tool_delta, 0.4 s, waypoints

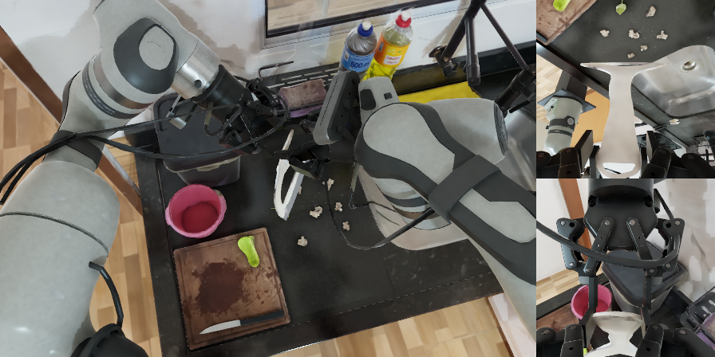R 35 662 354, -73 62 29, 37 -1 93, 51. L 10 674 365, 66 70 -26, 36 0 93, 59. Camera 1033, 0 92 39, 100 0 0

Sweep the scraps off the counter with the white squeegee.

R501500500499500501460 L500499516499501500501
